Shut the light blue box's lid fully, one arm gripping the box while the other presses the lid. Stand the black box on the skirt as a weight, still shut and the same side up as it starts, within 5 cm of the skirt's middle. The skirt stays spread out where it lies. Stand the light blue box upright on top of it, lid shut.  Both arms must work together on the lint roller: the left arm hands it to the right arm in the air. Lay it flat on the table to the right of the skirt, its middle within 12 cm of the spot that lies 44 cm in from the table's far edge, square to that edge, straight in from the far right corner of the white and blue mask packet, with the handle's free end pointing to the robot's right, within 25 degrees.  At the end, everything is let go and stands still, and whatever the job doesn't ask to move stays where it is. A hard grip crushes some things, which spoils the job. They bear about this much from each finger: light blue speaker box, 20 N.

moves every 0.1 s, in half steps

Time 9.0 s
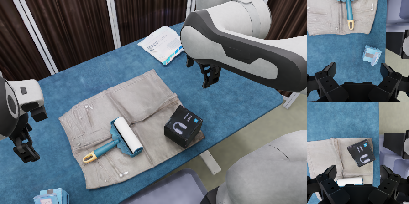C556 R532648372499600501545501411085e587567266 L420651316501600498547498412085e473566212

L515514514498500503467
L531528526496498507467
L550546541494496510468
L564562549490496513483
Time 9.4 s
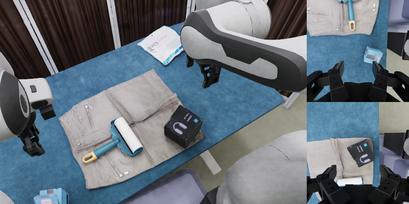C556 R532648372499600501545501411085e587567266 L423653319497600498547500412053e473565213

L570572555490496513500
L550560541490496508500
L547560542490496508500
L546560544490494508500
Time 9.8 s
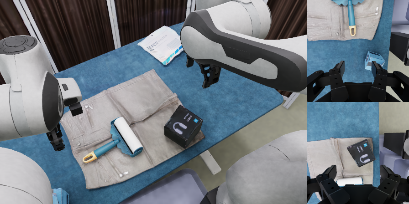C556 R532648372499600501545501411085e587567266 L432660325491599494548499412052e472563219

L554562551491494511500
L543550542492496509500
L545552545489496510500
L545552550490496513500
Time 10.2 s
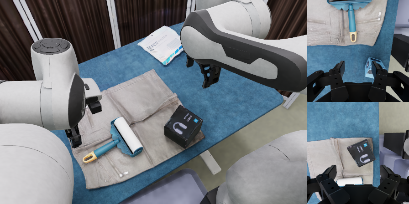C556 R532648372499600501545501411085e587567266 L439667330486599491549499413052e471561227

L552558557489494514500
L541548548491496511500
L545554550489496510500
L546556553491496511500
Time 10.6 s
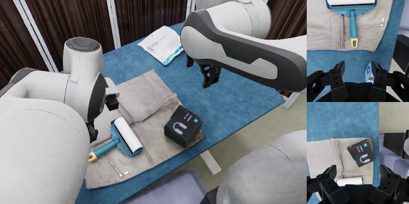C556 R532648372499600501545501411085e587567266 L446673336480597487551499414052e469559237

L551562558490496513500
L543552549492496509500
L548556552492496509500
L549558555491496511500
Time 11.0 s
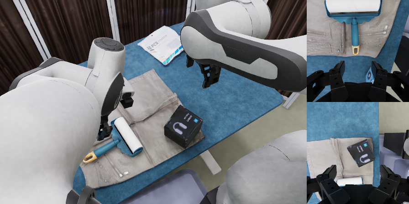C556 R532648372499600501545501411085e587567266 L453680342475595484552500415052e466559248

L556562559490496513500
L547552546492496509500
L550556546490496508500
L544554543489494510500
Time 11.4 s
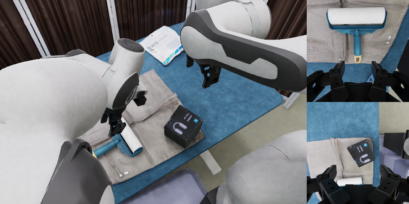C556 R532648372499600501545501411085e587567266 L460686348470594483553501415052e462561261

L541550541488494512500
L542548539489496510500
L534540532490496508500
L520540521494496506500
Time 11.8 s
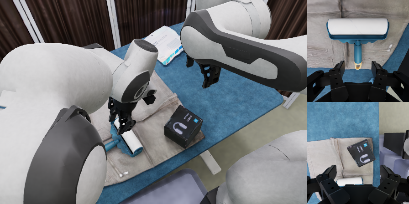C556 R532648372499600501545501411085e587567266 L466692353467592479554500416052e459564272

L506538513494496506500
L499534506495498504500
L495532504497498505500
L497526505497498505500
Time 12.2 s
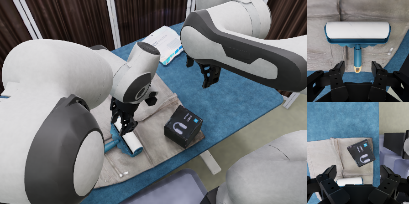C556 R532648372499600501545501411085e587567266 L467695353466592478554499416052e457565276

L495526504
L495528504
L493528503
L495526504
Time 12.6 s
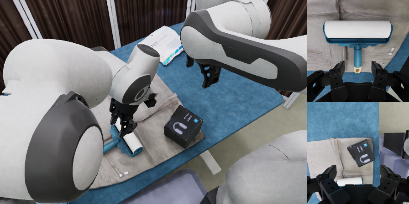C556 R532648372499600501545501411085e587567266 L466697353466591477555499416052e457566278

L497522505
L499518506
L500516507
L500514507
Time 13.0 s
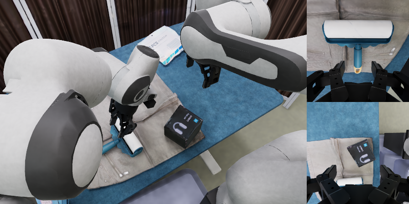C556 R532648372499600501545501411085e587567266 L465698353465591477555500416052e457567279

L501514505
L501510505
L502506504
hold
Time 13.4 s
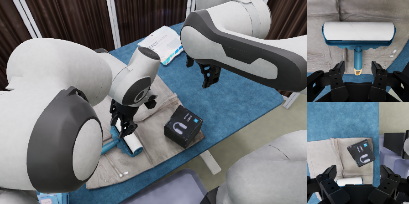C556 R532648372499600501545501411085e587567266 L466700353465591476555500417052e456568280

hold
L498496499
L498496499
L497496498
L498496496
L498496496
L499496497
L499496497
L499496497
L498496496
L499496497
L498496496
L499496497
L498496496
L499496497
L499496497
L494510494
L487522490
L480546483
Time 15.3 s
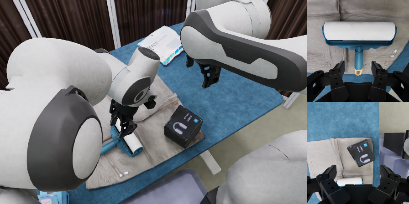C556 R532648372499600501545501411085e587567266 L465701353464590476555500416052e456568281

L475566480
L476580481
L482584483
L490574489
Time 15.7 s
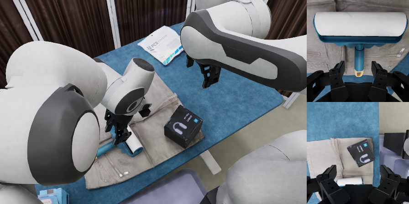C556 R532648372499600501545501411085e587567266 L460708350463590477554501416052e455569282

L497568493
L499558497
L500552500
L502548501
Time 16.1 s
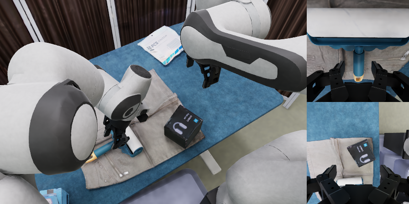C556 R532648372499600501545501411085e587567266 L458713348463590477555501416052e453570285

L503540502
L504540500
L504540500
L504540500
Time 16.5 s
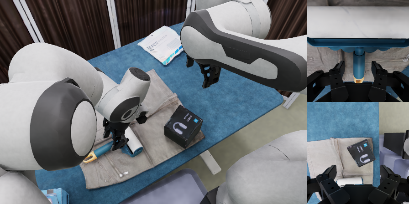C556 R532648372499600501545501411085e587567266 L457715348463590477554501416052e453571286

L504540500
L504540500
L504536500
L506532501
